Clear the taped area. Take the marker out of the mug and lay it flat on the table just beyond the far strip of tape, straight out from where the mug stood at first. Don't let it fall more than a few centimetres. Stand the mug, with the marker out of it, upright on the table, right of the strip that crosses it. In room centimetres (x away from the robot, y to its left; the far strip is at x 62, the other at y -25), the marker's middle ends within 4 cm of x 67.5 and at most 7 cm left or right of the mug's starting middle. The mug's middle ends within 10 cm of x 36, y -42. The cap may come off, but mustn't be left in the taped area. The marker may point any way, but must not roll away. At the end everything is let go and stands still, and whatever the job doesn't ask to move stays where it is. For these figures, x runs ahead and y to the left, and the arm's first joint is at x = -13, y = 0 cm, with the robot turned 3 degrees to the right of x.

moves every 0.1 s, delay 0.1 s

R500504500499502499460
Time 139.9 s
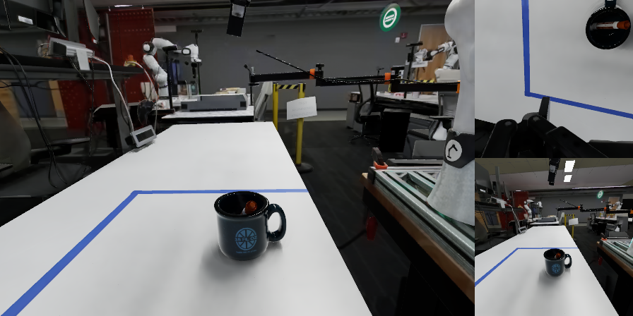C517 R499485362477595521500521402088e631399342

R500508500498505499460
R500519501495511497460
R500528501493517495460
R499537501490521493468
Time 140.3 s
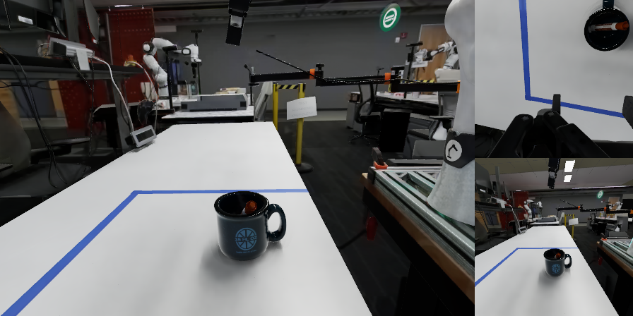C517 R499491362481596519491518402054e627398343

R498541500489524492477
R496541499489525492486
R494541499489525492495
R493540498489525493500
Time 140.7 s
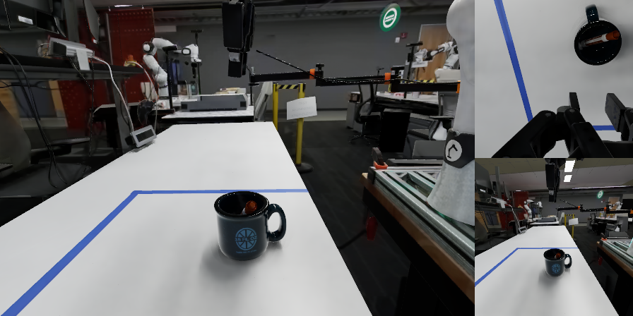C517 R500503362493599512469509405035e616396344

R492540498489526493500
R492541497489526493500
R492541497489526493500
R492541497489526493500
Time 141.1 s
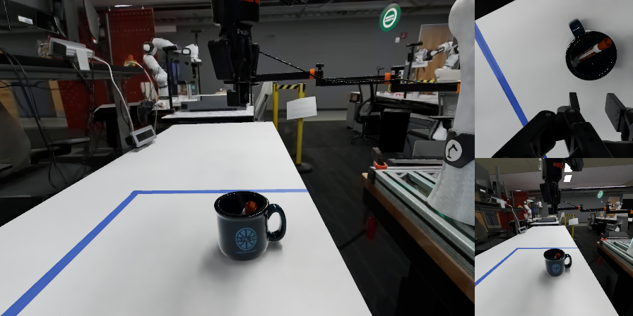C517 R500515362503600501447503415035e604395347

R492541497489526493500
R493541497489526493500
R493542497489526493500
R494542497489527493500
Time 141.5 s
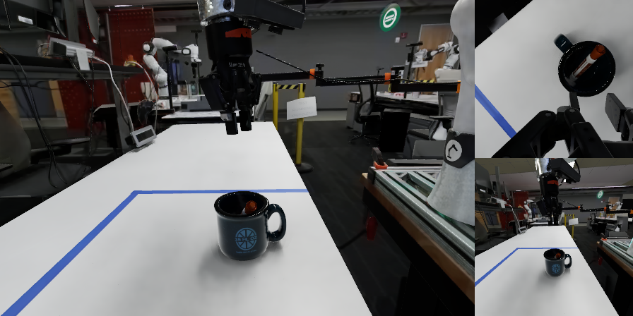C517 R500526361509599490430500429035e593395350

R494540497490526494500
R494529498493519496500
R494525497494517496500
R495520496494516497500
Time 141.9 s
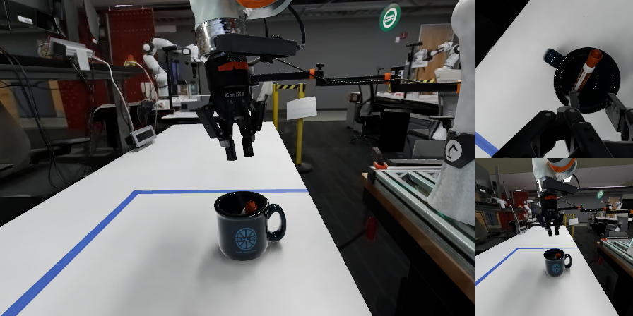C517 R500537360513597479416499446035e582397354

R495518496495515497500
R496517498495513497500
R496513499497510498500
R496511499497509499500
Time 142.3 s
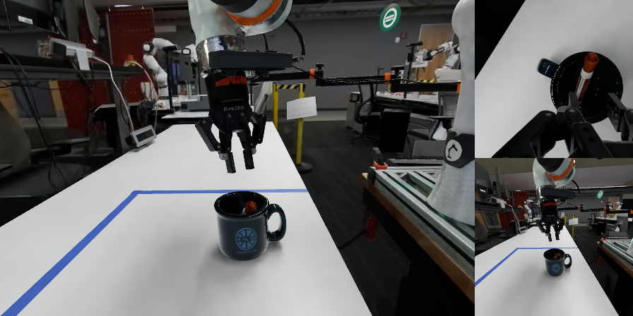C517 R500541358513595473411500454035e578399355

R496509499498509499500
R497509498498509499500
R497509498498509499500
R497510498497509499500
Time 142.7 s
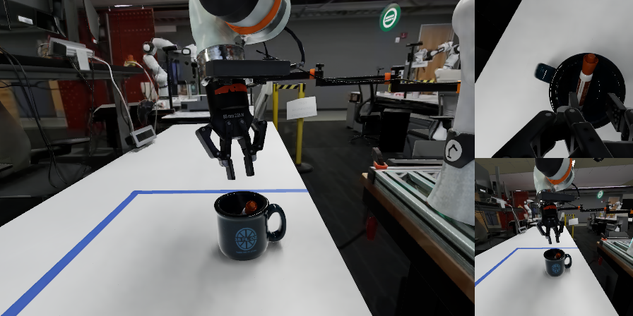C517 R500544357513595470408500460035e575400356

R497507499498507499500
R497505501499506499500
R496502501499504500500
R496501501500504500500
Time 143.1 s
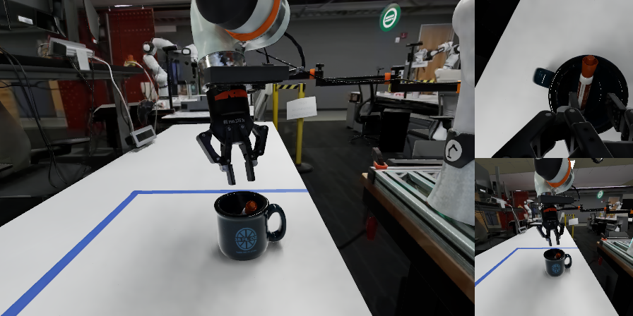C517 R500546357513594469407501462035e574400357

R497500501500503500500
R497500501500503500500
R498500501
R498501501
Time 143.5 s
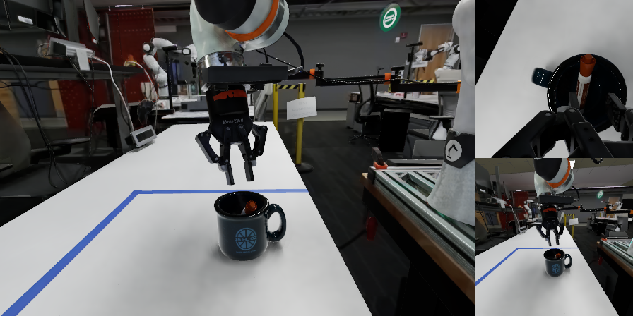C517 R500546357513594468407501464035e574400357

hold
hold
hold
hold
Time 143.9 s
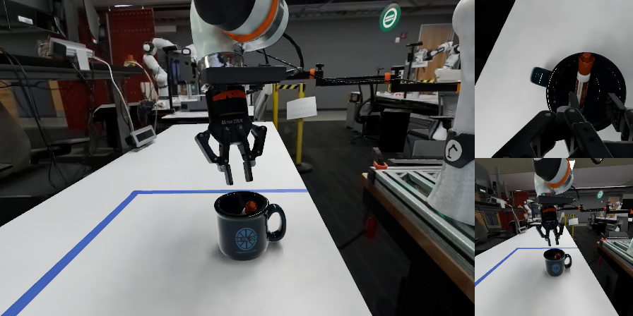C517 R499546358512594468406501465035e572401357

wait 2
R501506497
R502513495
R504527490
R506538486
R508540484
R509538484
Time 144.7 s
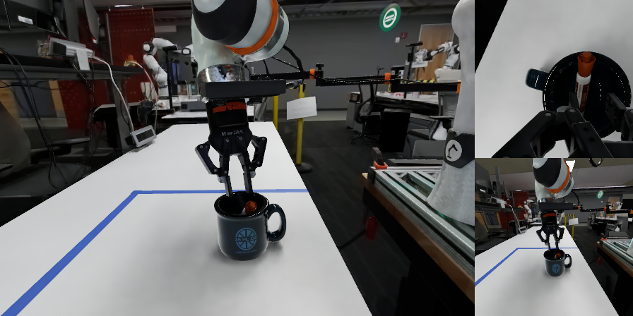C517 R500554356512594468405501467035e568403358

R507528488499497501500
R505519491499496502500
R504509494499496502500
R503503496499497502500
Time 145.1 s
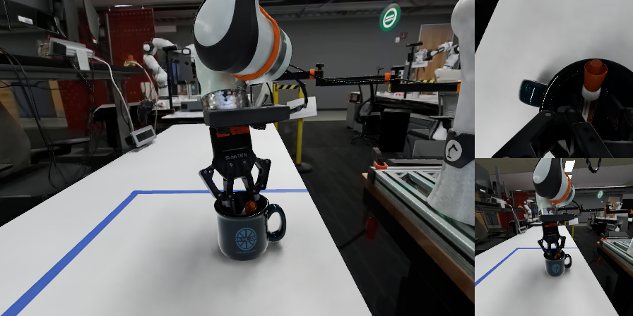C517 R501562353513594468406502467035e562406359

R503499496499497502500
R502498496500497501500
R503498497500497501465
R503498497500497501465
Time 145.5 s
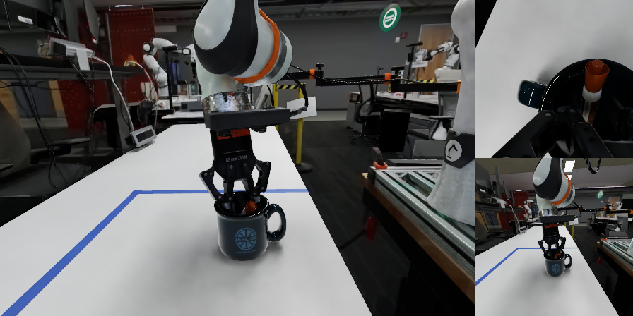C517 R501562353512594468405501467033e561407359

R503498497500497501467
R503497498500497501477
R503497499500498501483
R503497500500499500483
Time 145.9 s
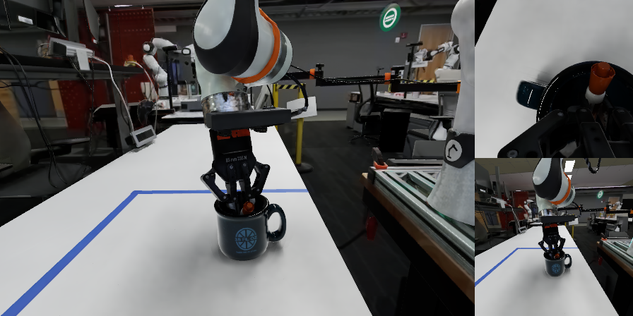C517 R501562353512594468406500465017e562406359

R504492499500500500483
R504487498
R504473496
R504459494
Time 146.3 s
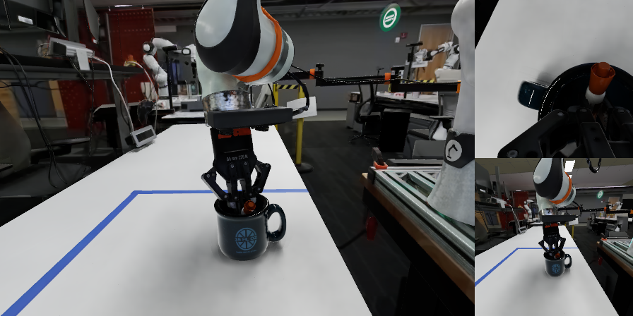C517 R501561352512594468407499464017e564405358

R505444493
R507433493
R508437496
R510445499501502497490
